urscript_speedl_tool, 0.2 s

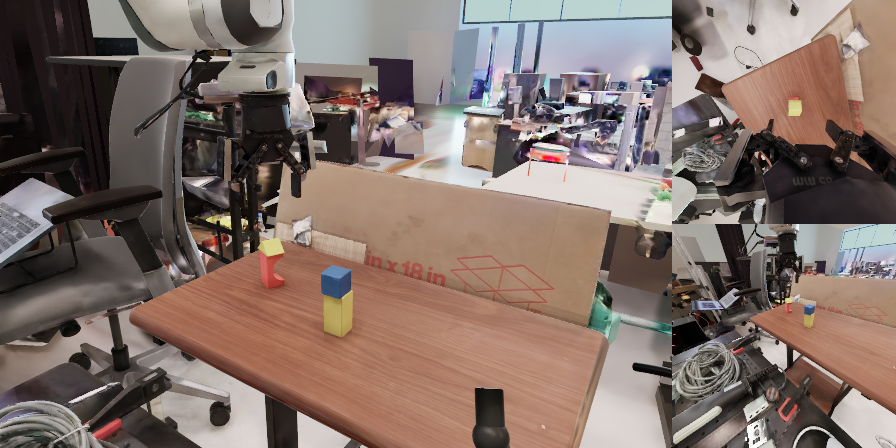R -103 227 716, -1 100 -1, 85 1 52, 88. Camera 369, 0 34 94, 100 0 0

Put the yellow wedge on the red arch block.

halt
